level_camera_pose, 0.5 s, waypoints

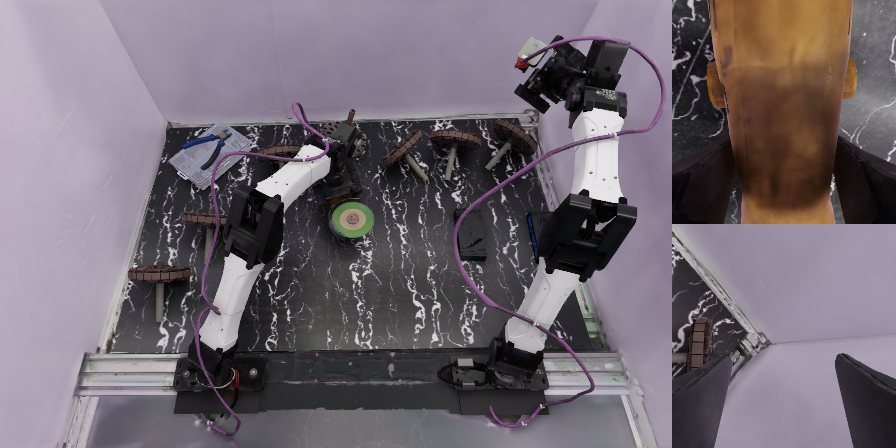R 439 636 751, -27 37 89, 52 -72 46, 76. L -18 917 617, 1 95 31, 95 -11 31, 65. Camera 951, -3 86 51, 100 3 0
R610659438473537589552428546076 L495729404501595531595489531065

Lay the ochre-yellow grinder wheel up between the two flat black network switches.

R615682434478552582559440554076 L496730405501595532594488531024
